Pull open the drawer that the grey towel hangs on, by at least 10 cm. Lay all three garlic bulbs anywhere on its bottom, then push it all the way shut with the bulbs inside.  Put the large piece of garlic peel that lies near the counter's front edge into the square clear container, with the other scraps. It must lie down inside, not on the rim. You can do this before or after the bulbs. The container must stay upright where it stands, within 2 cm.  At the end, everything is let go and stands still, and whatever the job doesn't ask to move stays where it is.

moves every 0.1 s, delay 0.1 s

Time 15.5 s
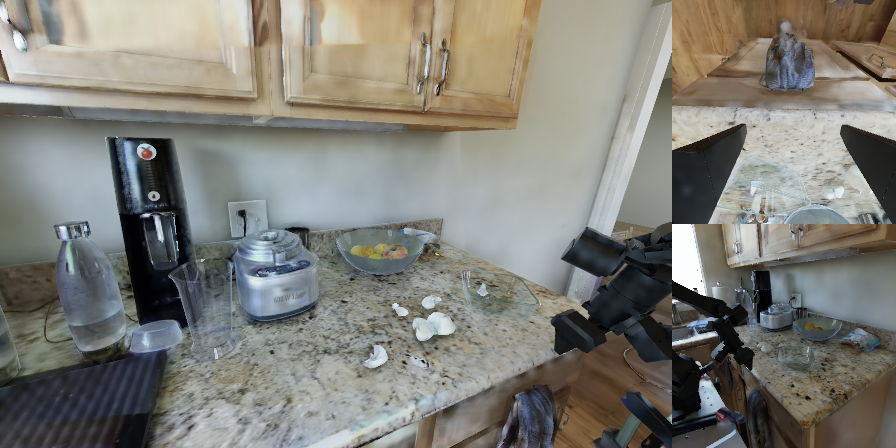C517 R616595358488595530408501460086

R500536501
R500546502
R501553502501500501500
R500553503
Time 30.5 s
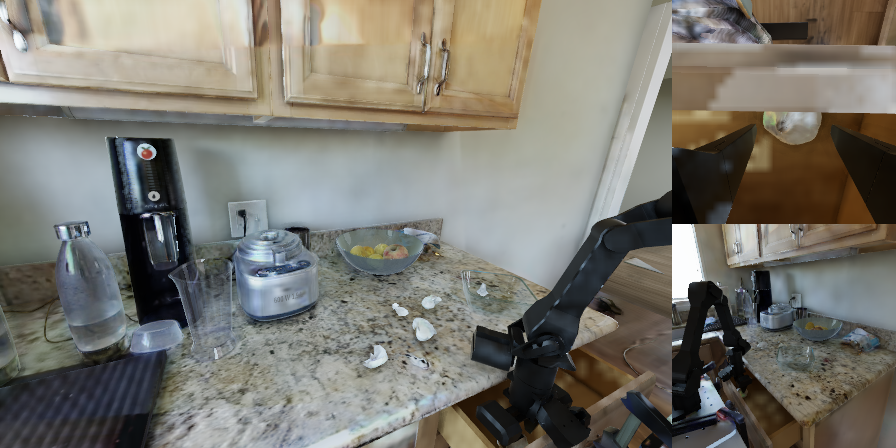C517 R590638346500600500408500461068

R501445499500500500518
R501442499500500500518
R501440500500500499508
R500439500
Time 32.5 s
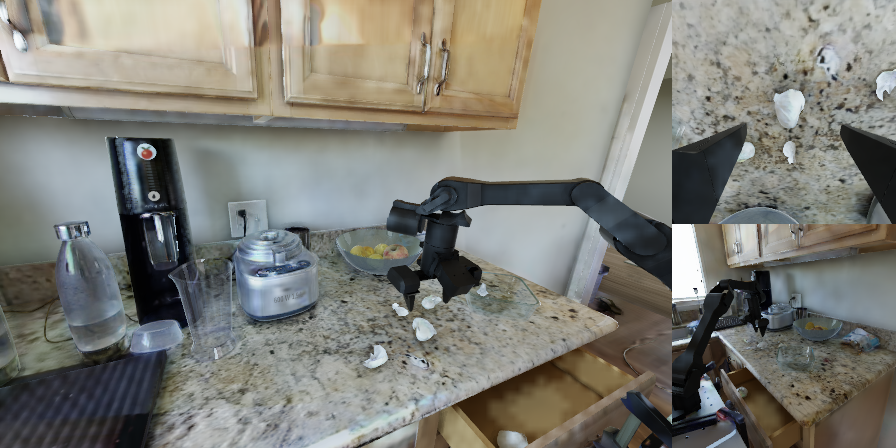C517 R551586377499600509405501468086

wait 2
R500508502500498500488
R500516503500496500488
R499526504500494500500
R499533505500493500505
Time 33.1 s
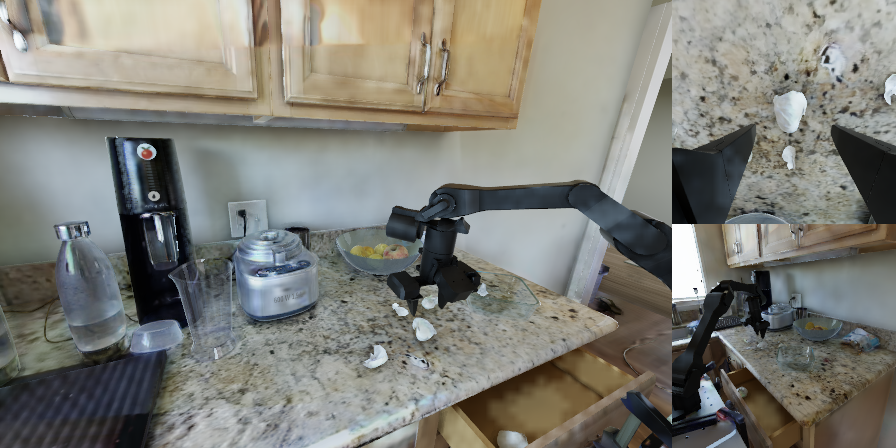C517 R551591378499600509406502465073

R499531504500496500500
R499526502
R499519502
R500516502
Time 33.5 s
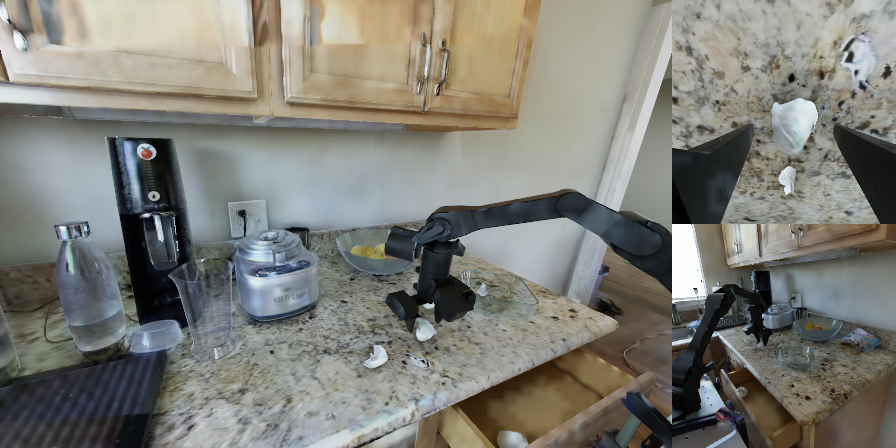C517 R551602379498600509408502460073

R500508501500500500460
R500502500500500500460
R500500500500500500460
R500500500500500500462
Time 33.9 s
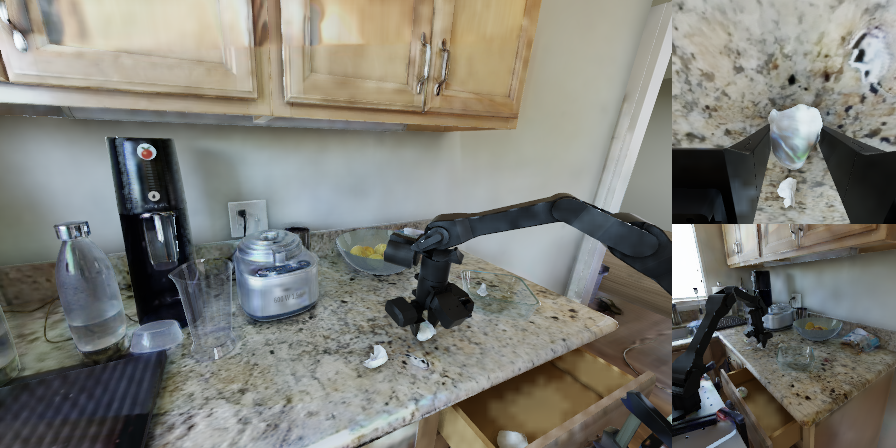C517 R551605379498600509408502460038

R500500500500500500465
R500500500500500500465
R500499501500500500465
hold
hold
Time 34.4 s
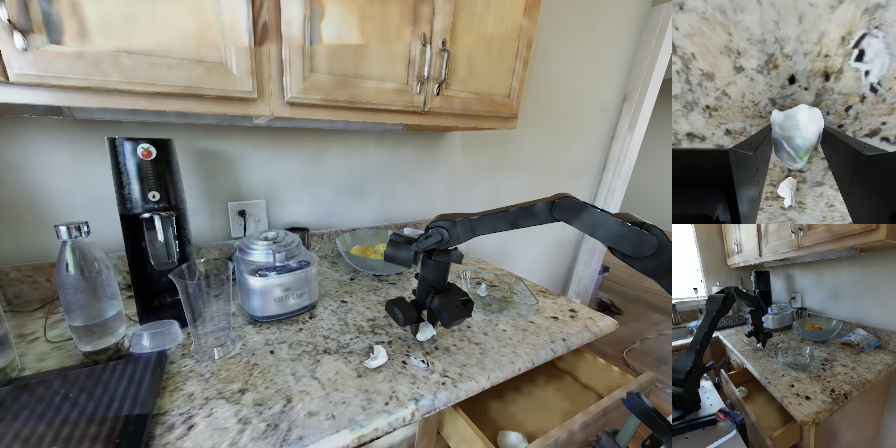C517 R551605379498600509408502461036

hold
hold
R500490499
R501480498
R506471496
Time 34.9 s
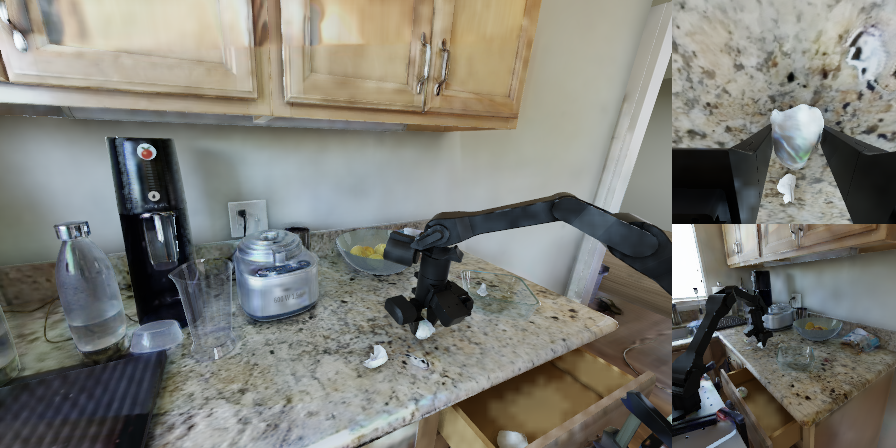C517 R551602379498600509408502461036

R512469493
R526479489499500500490
R538491485498500499490
R552502481497500498490
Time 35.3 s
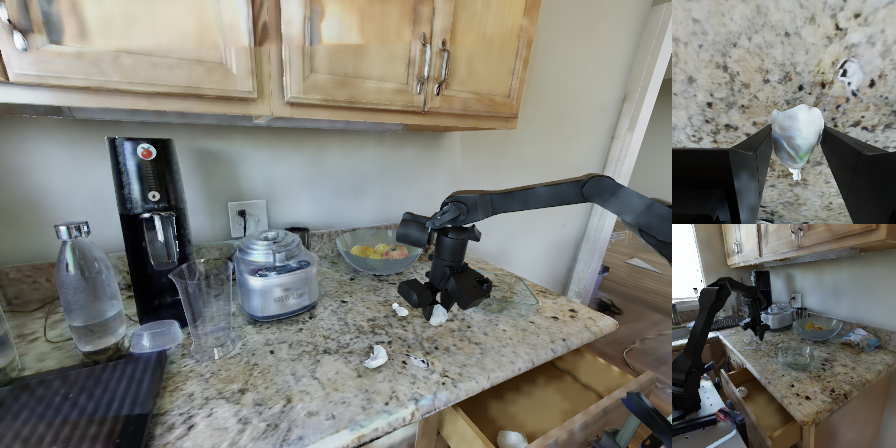C517 R558593376498600508408502461036

R558503478497500499490
R562504476497500499490
R563505476497500499490
R563505476497500499490
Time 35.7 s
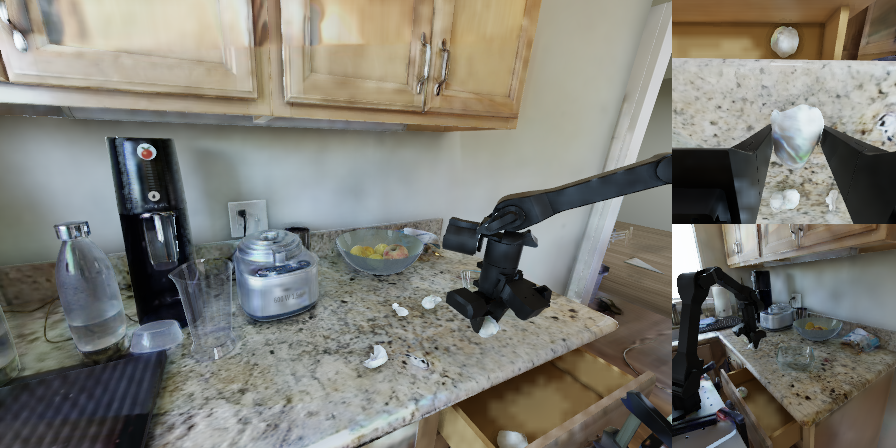C517 R584594365500600503408501461036

R562505476497500499490
R555506479
R549508481498499499490
R535518487
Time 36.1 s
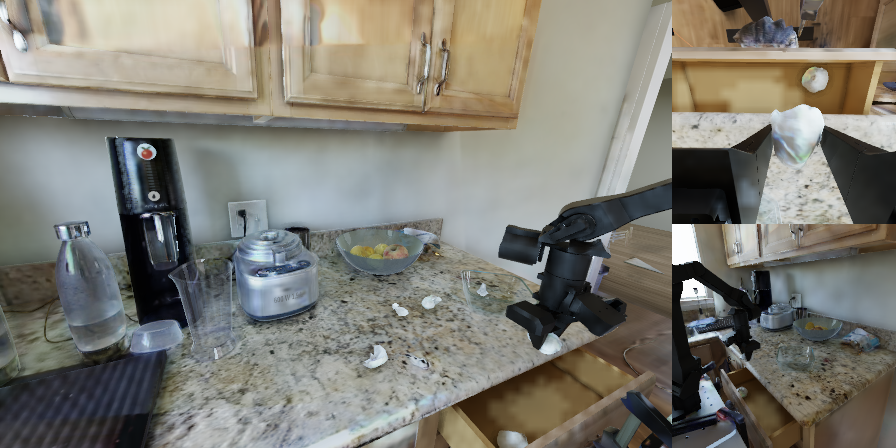C517 R605595358501600500408501461036

R523527492
R510543496
R503554498
R500558499
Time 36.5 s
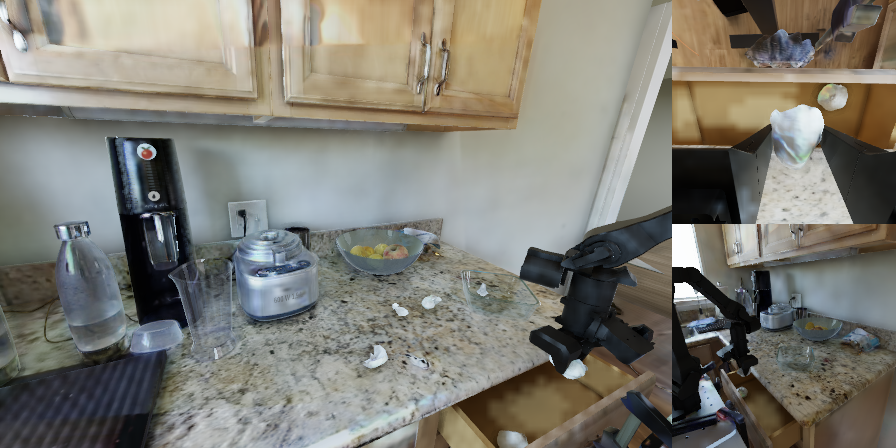C517 R613608354501600499408501461036

R499556501
R499553501
R499549501
R499538501
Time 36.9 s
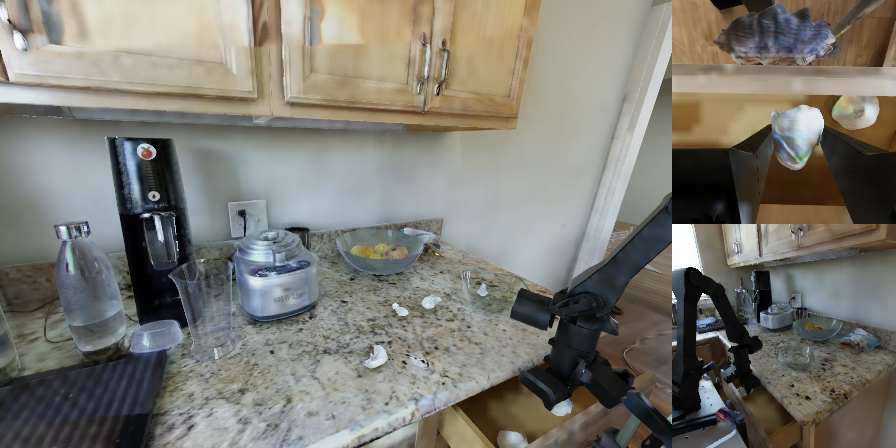C517 R613630354501600499408501461036

R500529500
R500523500
R500520499
R499511500500500500517
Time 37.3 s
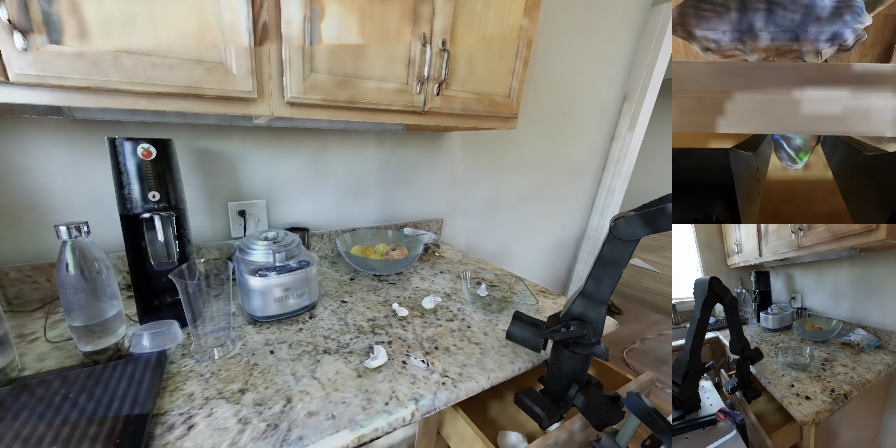C517 R613642354501600499408501461036

R500503500500500500517
R500500500499500500516
hold
hold
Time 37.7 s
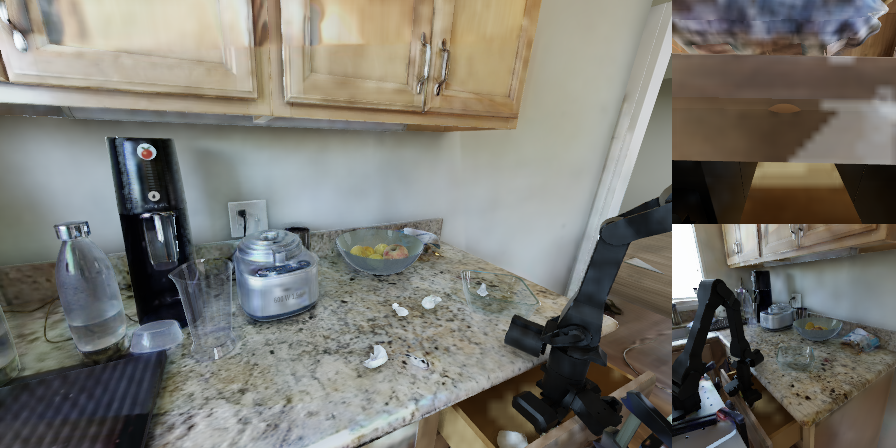C517 R613644354501600499408500461050

hold
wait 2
R500491500
R500481501
R500464500
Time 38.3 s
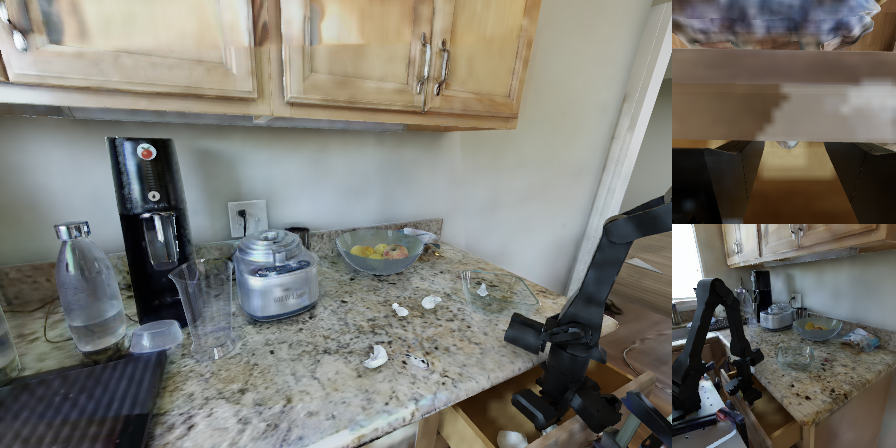C517 R613640354501600499408500461050

R501452499
R501442499500500500536
R500439499500500500536
R500438499500500500522
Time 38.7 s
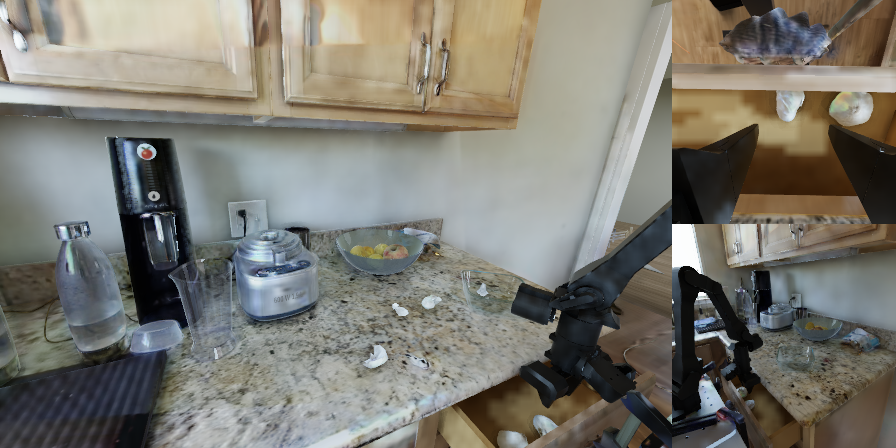C517 R613622354501600499408500461075

R500438500
R493448506
R487459511502500500500
R476472521503500501500
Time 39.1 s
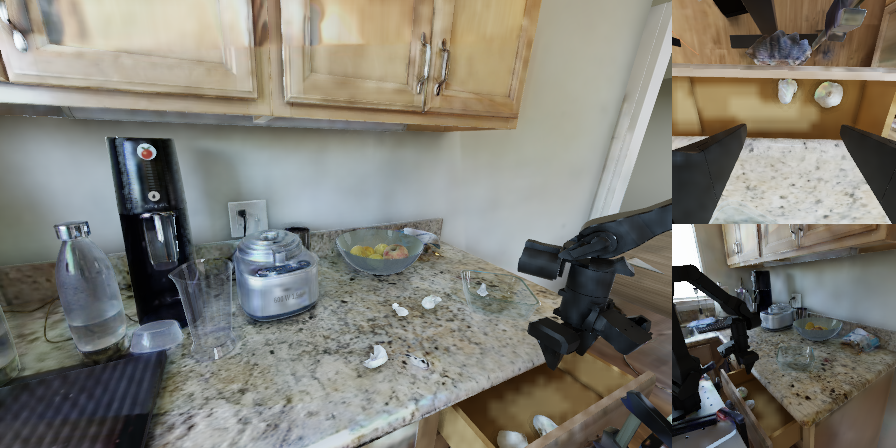C517 R611599356501600499408500460086

R467480529504500502500
R458486536504500502500
R453489540505500502500
R451491542505501502500
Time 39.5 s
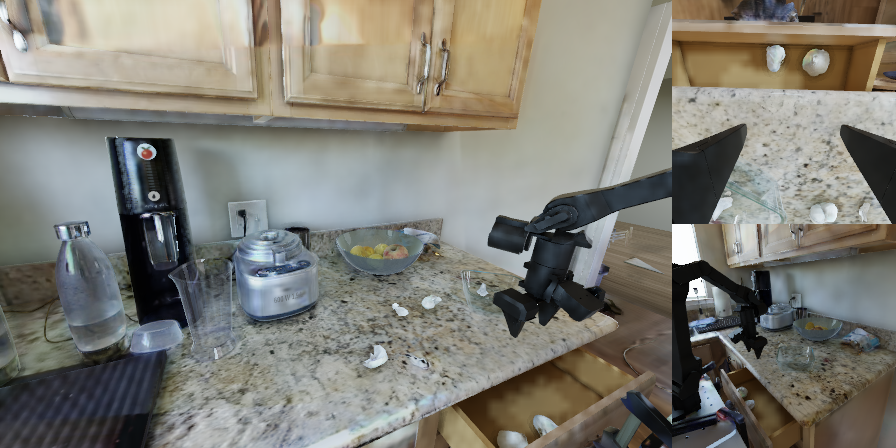C517 R597592368499600504408500460086

R451490543506500503500
R452490543505500502500
R451490543505500502500
R454491539505501502500
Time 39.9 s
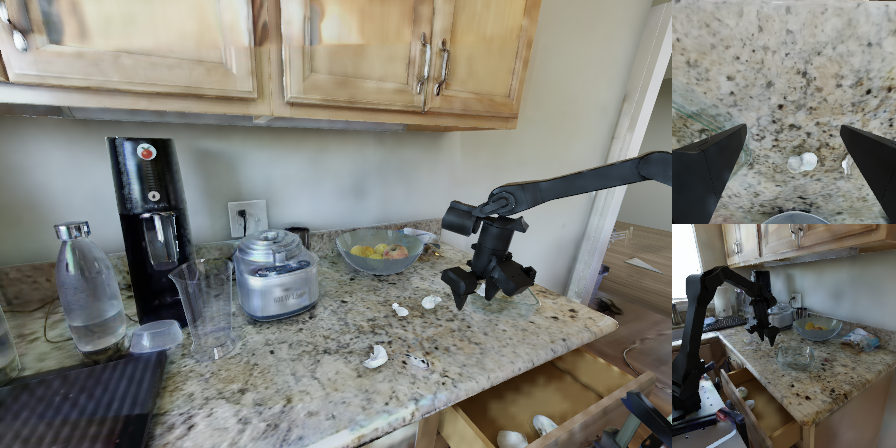C517 R575588388495599512408501460086

R459491536505501502500
R470494526503500502500
R480496518502500501500
R491498508
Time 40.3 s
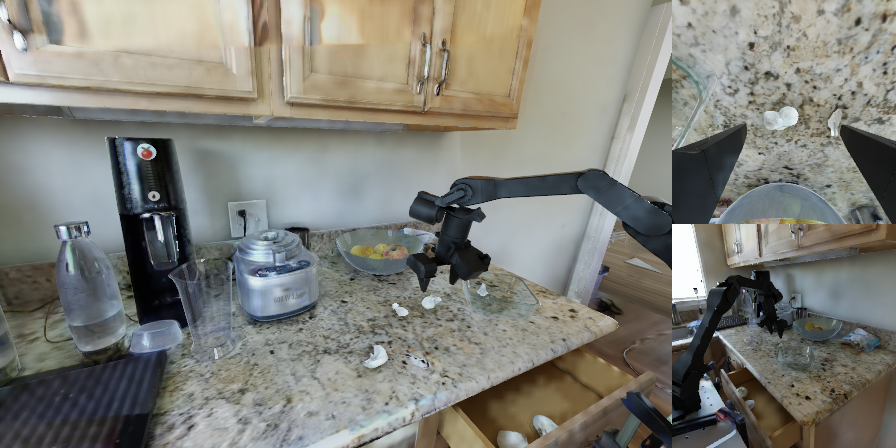C517 R563587399494598517408501460086

R497499503
hold
hold
R505505506500489500500
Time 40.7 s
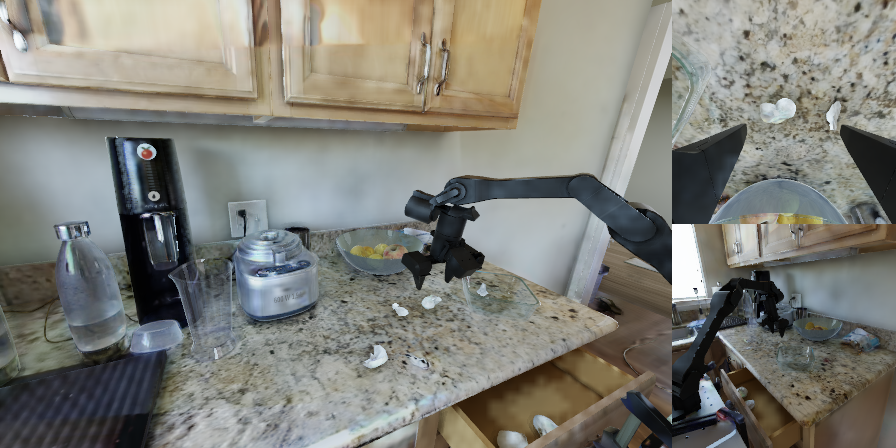C517 R561586400494598517408501460086

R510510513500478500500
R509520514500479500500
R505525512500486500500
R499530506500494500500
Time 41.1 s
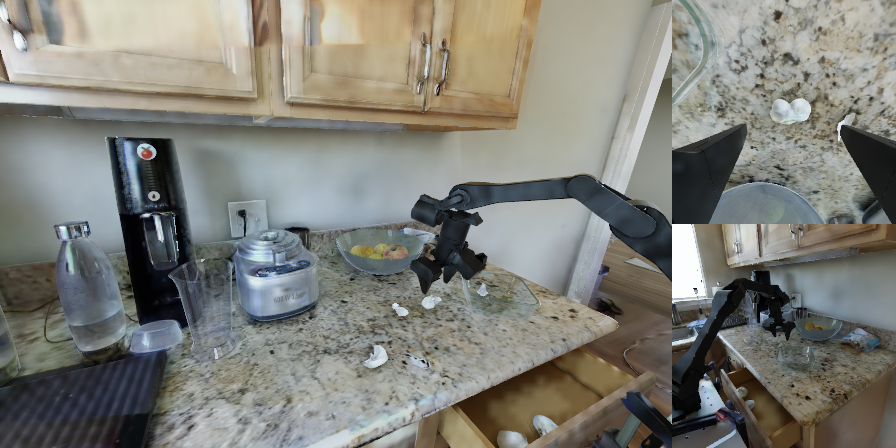C517 R565593405490598515420501440086

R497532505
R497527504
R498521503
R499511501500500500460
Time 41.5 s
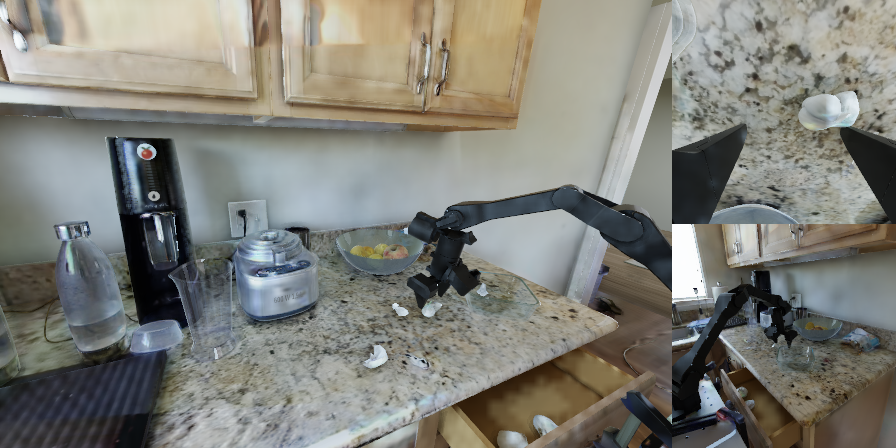C517 R564603406489598514422500438086

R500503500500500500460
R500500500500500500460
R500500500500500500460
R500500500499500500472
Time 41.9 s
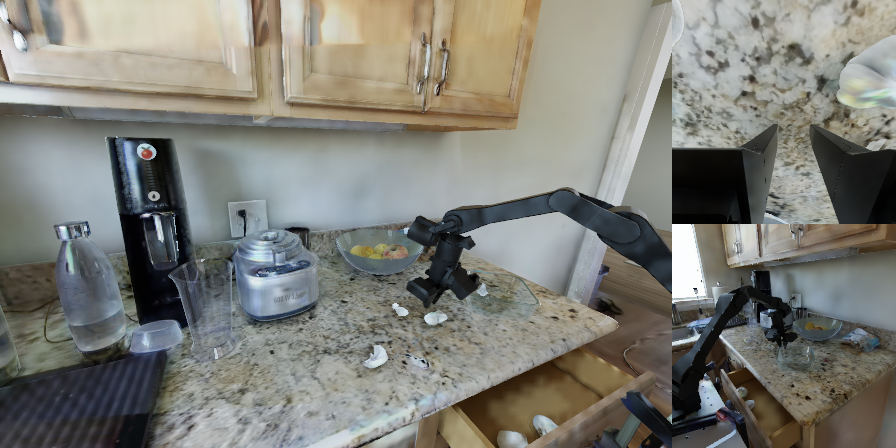C517 R563605406489598514422500438022

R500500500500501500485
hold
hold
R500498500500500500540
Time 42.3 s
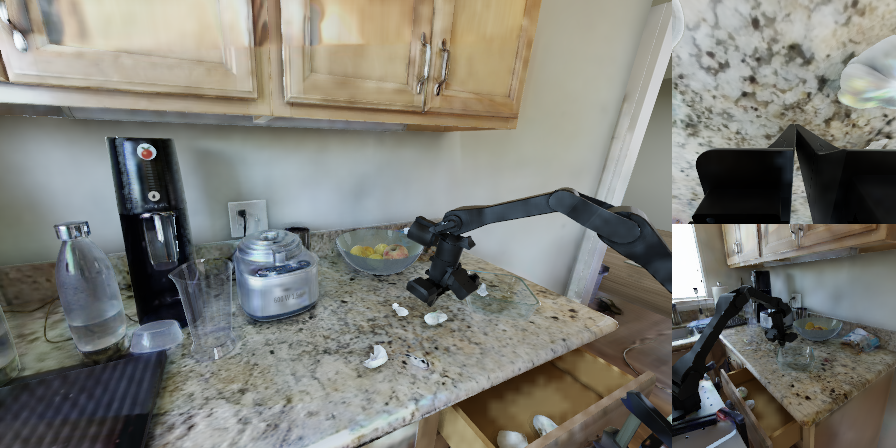C517 R564605406489598514421500438000

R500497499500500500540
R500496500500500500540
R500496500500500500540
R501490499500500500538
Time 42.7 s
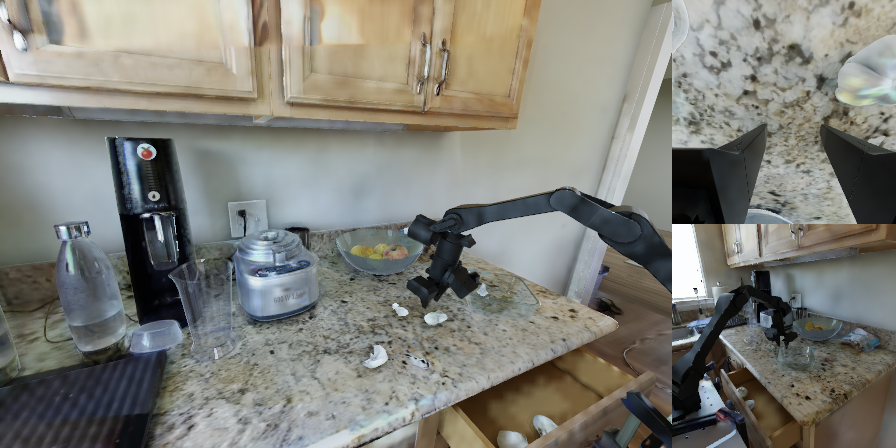C517 R564604406489598514421500438054

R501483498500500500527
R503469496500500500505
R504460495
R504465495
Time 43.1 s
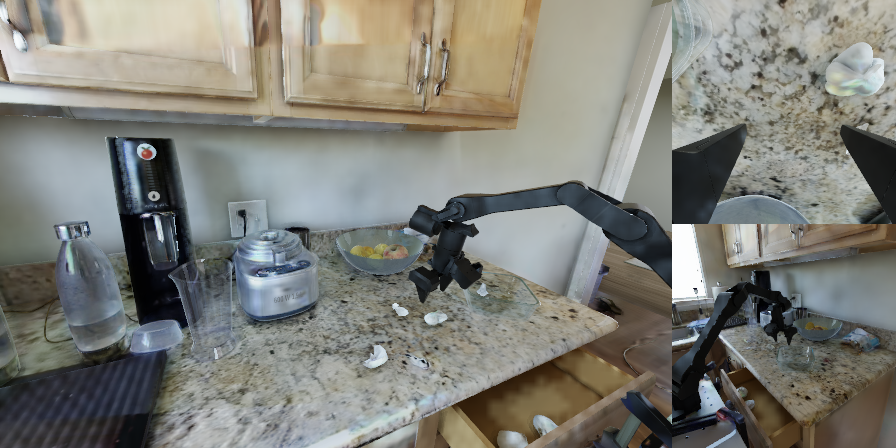C517 R564595405490598514421500438086

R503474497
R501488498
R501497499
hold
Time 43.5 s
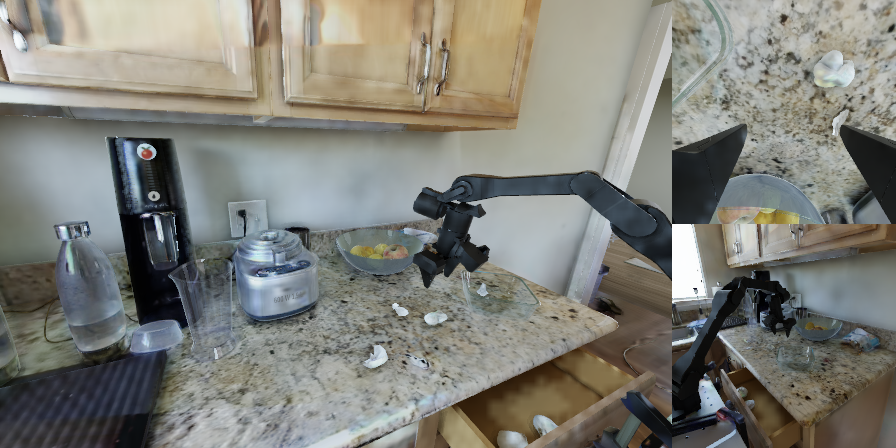C517 R565586404489598514422500438085

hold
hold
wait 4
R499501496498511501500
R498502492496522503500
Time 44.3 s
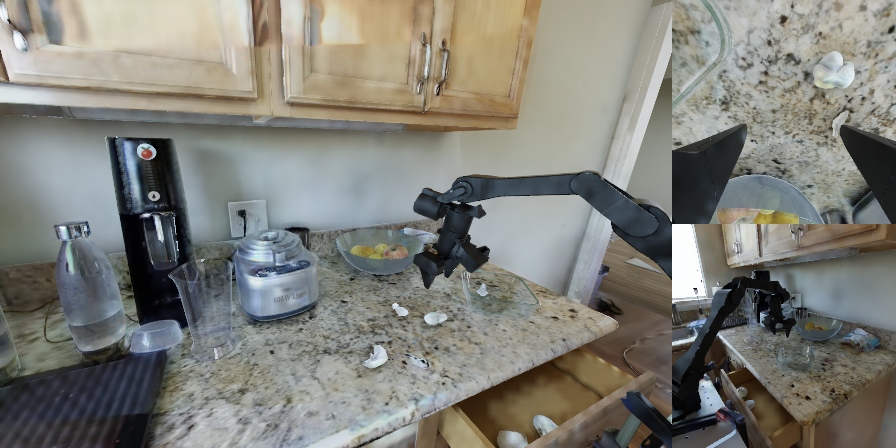C517 R565587403489598514419500441085

R497503486493536504500
R497504483492543504500
R496503482492547504500
R496503482492547504500
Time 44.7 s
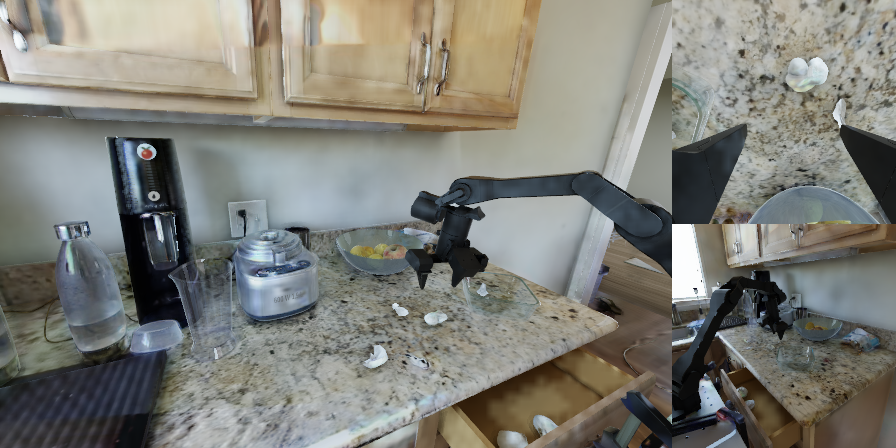C517 R564588398492599511400493494085

R496504481492548503500
R496504481493548502500
R497504484494543502500
R498505486495537501500
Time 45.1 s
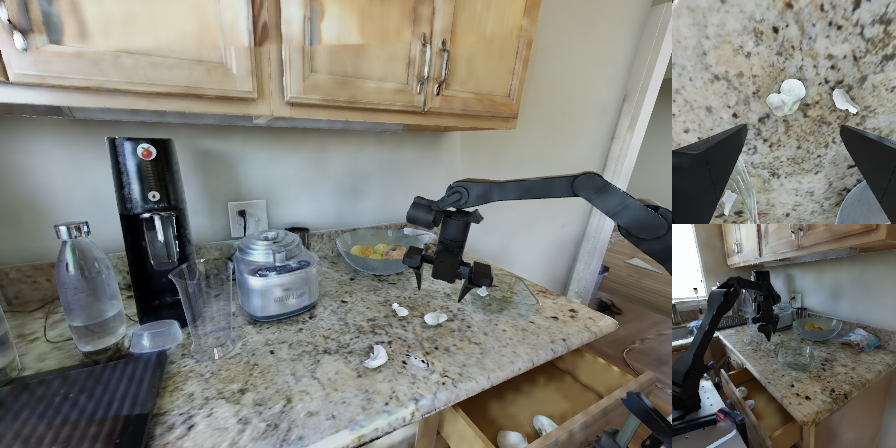C517 R563589392495600508414491550085

R498514492497522501490
R498522497498512501490
R499529500499503500500
R499529501500502500505
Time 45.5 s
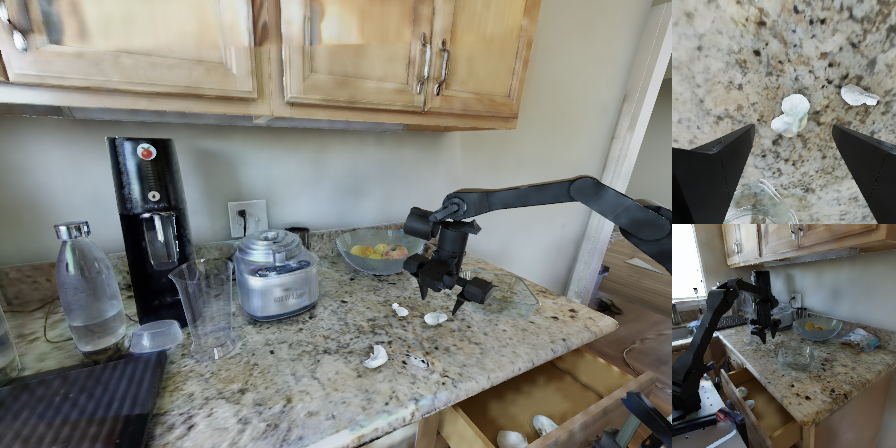C517 R563595389496600506431493572074

R498524501
R499519501
R500510500500500500460
R501504500499500500460
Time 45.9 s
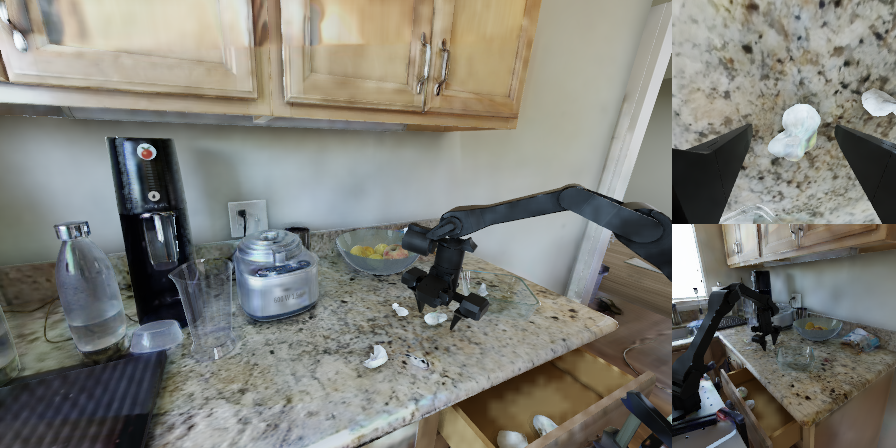C517 R563604389496600506432493573068

R500500501500500500460
R500499501500500500461
R500501500500500500465
R500501500500500500466
